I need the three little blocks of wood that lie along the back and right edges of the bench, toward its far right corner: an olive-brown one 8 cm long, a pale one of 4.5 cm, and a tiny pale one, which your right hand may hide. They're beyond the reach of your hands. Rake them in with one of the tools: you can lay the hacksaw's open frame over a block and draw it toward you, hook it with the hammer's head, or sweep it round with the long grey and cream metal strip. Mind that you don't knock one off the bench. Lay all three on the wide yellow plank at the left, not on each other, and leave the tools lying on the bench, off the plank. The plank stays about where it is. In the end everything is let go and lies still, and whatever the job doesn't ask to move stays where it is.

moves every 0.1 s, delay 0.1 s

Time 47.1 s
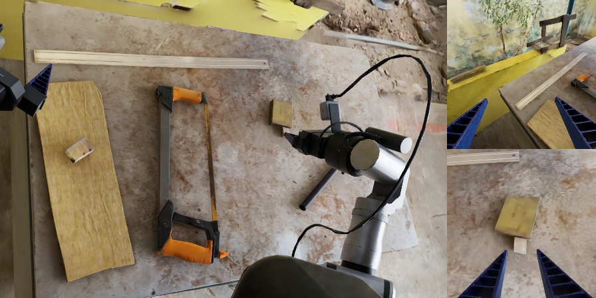C556 R662710357490582556598500519046e652657257 L499666347542527587590501456104e452672229

R496514506498504500500
R497514504
R499508502499500500460
R497503501499500500460
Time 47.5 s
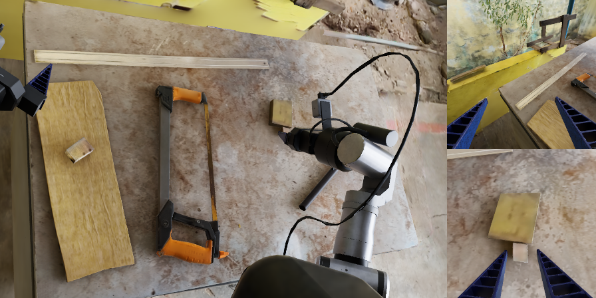C556 R661715359492583555599500515033e650657260 L499666347542527587590501456104e452672229

R498500501500500500468
R498501500500500501480
R498500500500500501480
R498500501500500500480
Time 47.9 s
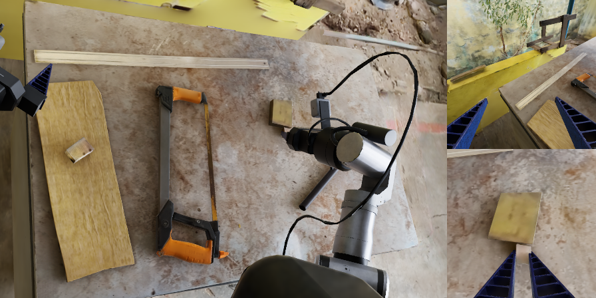C556 R661715359492583555599500515021e650656260 L499666347542527587590501456104e452672229

R499486501
R499472500
R501455502
R501449502
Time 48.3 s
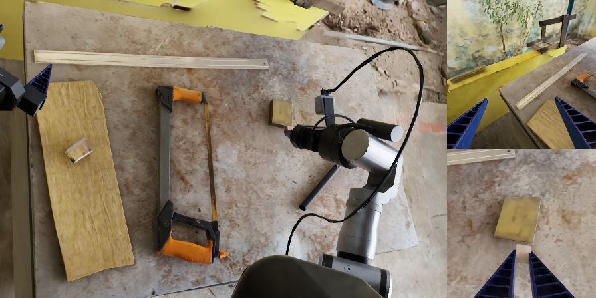C556 R660706359492584554599500515021e651654261 L499666347542527587590501456104e452672229

R501466503
R501487502
hold
hold
